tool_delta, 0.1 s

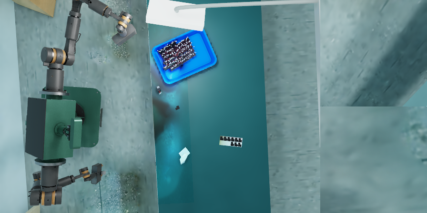R -515 2393 -587, 16 99 -1, -7 0 -100, 72. L -237 1862 373, 0 100 0, 81 0 59, 72. Base. Camera 1976, -2 100 -3, 100 2 0

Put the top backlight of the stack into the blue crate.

B509496494
